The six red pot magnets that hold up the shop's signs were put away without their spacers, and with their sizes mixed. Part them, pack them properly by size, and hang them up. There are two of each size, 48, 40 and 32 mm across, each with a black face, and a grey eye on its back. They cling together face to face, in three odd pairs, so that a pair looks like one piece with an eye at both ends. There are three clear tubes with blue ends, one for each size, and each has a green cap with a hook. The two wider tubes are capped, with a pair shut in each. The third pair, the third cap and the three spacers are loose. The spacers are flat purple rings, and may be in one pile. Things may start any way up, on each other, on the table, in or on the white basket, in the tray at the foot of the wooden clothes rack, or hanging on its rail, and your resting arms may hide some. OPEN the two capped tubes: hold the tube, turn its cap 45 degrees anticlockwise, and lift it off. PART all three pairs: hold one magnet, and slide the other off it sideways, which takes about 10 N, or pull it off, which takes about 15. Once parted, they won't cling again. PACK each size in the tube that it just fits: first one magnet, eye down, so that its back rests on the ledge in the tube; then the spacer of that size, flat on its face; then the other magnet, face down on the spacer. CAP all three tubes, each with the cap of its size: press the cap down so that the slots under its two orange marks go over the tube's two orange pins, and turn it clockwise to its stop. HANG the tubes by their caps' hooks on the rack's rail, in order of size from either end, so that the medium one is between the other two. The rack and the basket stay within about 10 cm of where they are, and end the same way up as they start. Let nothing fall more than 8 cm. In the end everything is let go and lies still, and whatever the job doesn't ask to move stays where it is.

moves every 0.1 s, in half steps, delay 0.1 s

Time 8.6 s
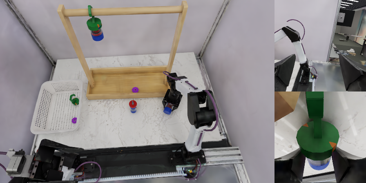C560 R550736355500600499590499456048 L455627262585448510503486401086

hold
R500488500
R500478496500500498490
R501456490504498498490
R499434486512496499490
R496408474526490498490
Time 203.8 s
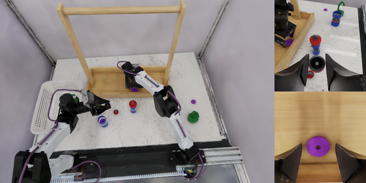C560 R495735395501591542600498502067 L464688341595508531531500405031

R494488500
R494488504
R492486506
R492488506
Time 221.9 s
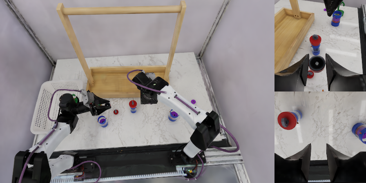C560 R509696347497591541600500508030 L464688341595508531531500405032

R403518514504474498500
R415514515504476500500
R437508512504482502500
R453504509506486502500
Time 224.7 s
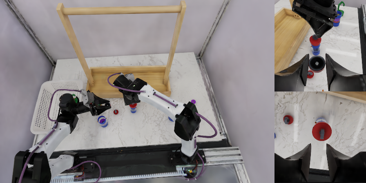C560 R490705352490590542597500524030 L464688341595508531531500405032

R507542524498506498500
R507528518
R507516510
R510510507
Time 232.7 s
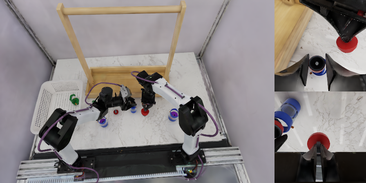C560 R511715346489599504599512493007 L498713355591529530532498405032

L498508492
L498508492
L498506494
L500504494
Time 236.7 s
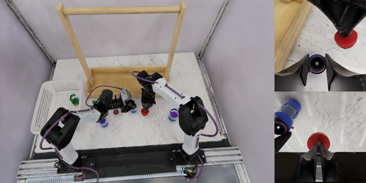C560 R511715346489599504599512493007 L497716353591529529530500405032

L500502502
hold
L504504504
L506504504
L508504504
L508504504
L506504504500498498490
L504504506500498496490
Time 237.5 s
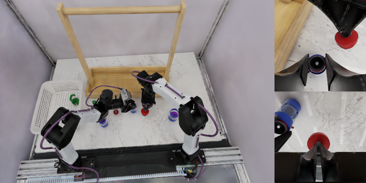C560 R511715346489599504599512493007 L497717354591529529530500405032

L502502504503498490490
L498502502503498486490
L494502502505498482490
L494500500505498478490
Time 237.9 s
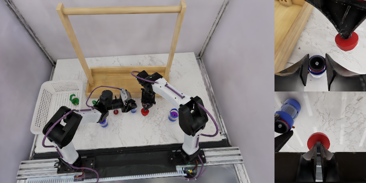C560 R511715346489599504599512493007 L498716354593523529530501405032

L494500496505498478490
L492500496503498478490
L492500498503498482490
L494500498501500486490
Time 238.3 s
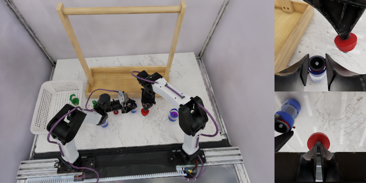C560 R511715346489599504599512493007 L498716354595512530530501405032

L494500498499500490490
L494500498
L494500498
L496502498
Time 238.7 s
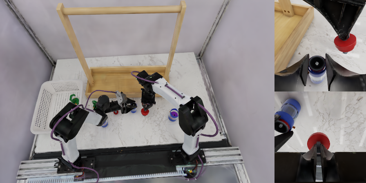C560 R511715346489599504599512493007 L498716354595509530530500405032

L496502500
L496502500
hold
hold
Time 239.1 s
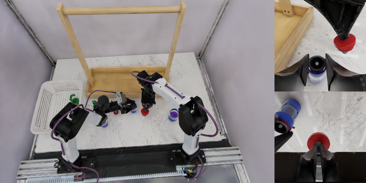C560 R511715346489599504599512493007 L497716354595508530530499405032

hold
hold
L500498500500500500514
L500496500500500500505
L500490500500500500506
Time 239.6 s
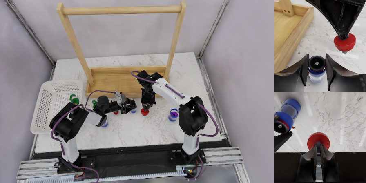C560 R511715346489599504599512493007 L497716353595508530530499405040

L500484500
L500476502500500500508
L500468502500498500508
L500468502500498500507
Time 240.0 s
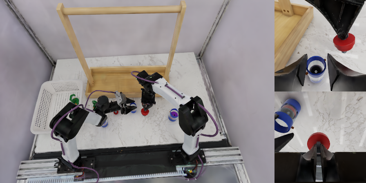C560 R511715346489599504599512493007 L497716353595509529530498405044

L500466504
L500468504
L502470506
L502470506506498498500
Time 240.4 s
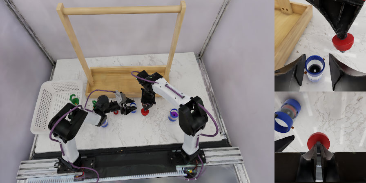C560 R511715346489599504599512493007 L497716353595510529530497405045

L502468506506498498500
L502470506506498498500
L502478506506498498500
L502488508
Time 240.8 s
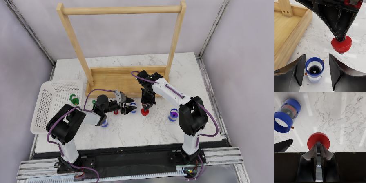C560 R511715346489599504599512493007 L497712352595509529530498405045

L502498508
L502498506
L502498506
L502498506
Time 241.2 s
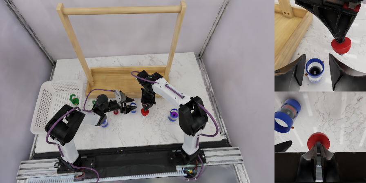C560 R511715346489599504599512493007 L497712353595509530530498405045

L500500504
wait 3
R498494504499506510493
R496488508501512518493
R501472518502524536493
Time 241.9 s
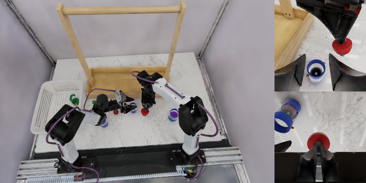C560 R511715347487599504599513491007 L497712353595508530530499405045

R507458520503534550493
R514438529504546568493
R516424537505552580493
R513422545507550589493
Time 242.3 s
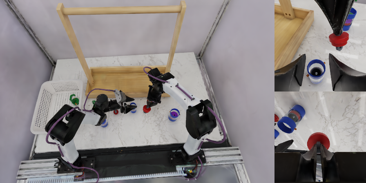C560 R517710350466593511589536471007 L497712353595508530530499405045

R509422549506546595493
R503426550508538597493 L494496498494500498500
R501426552510532599493 L488490493490500497500
R499428552512524595493 L486476497477498491484
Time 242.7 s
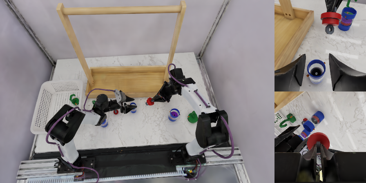C560 R524704357438574526557565450007 L497712353595508530531499405045

R499428550515518593493 L484462501465494486484
R497430548517508583493 L491448510447492475488
R498436542520502575493 L503438518436492466500
R494444538520496565493 L518436531424490459500
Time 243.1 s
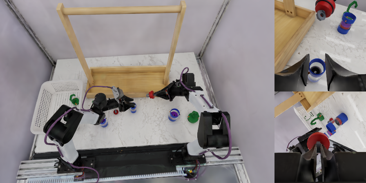C560 R527698365421547539522582447007 L496708356594506534534480408030

R494462532517492557493 L526444536418490457500
R494474526513490547493 L528456540413492455500
R495478520512488541493 L528472542407492454500
R495480514512488533493 L525472544409492453500
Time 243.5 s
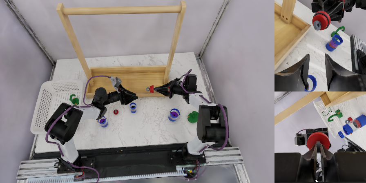C560 R527697371413527542503586450007 L500700362593499536530444423030

R496484508510488527493 L523462547411492451500
R496490502507488518493 L519458545425494453500
R498494496505490514493 L518460543434496458500
R498496492503490510493 L510470533452496467500
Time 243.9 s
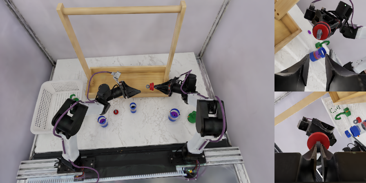C560 R526696373411519541496587452007 L504696368592495540517415450030

R498496492504492508493 L506478526465496476500
R499500490502492506493 L501484516479498485500
R499500490502492506493 L499486512486498491500
R499502490502492506493 L500488508492498494500
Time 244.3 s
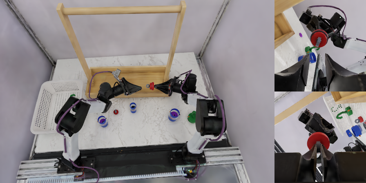C560 R527695373410517540495588453007 L505694371591493542511408461030

R498502492502494504493 L498492508494498496500
R498502494 L498492508
R498500496 L498492508
L498494508
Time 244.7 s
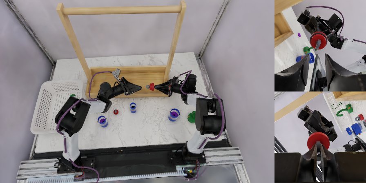C560 R526696372409515538495588453007 L505693371591493542510408463030

L498496506
L498498504
hold
hold
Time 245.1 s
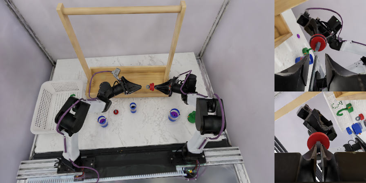C560 R526695372408514538495588453007 L504693372590492543509407464030

hold
L504498498508500500500
L508496496516502501500
L514494497530502500500
L518494495542502500500
L524496495552504503500
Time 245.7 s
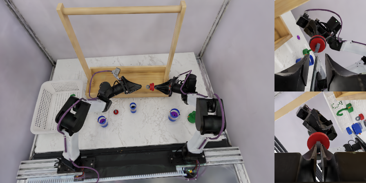C560 R526695372408514538495588453007 L505692373590489542509410457030

L528496496556504503500
L539494492552504503500
L547496487544506503500
L551500481530506504500
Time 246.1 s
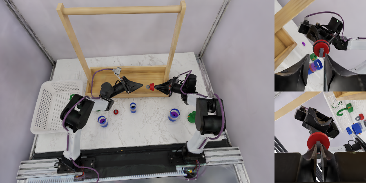C560 R526695372408514538495588453007 L508693375590481540510420440030

L551502483520506503500
L539502484514504503500
L529504490508502502500
L519508491506500502500
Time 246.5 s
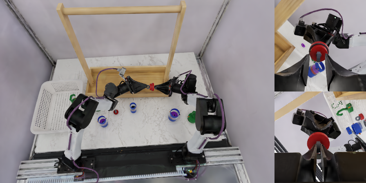C560 R526696372408514538495588453007 L514692373591479536508425435030

L512508493
L512508493
L513506491
L513506491
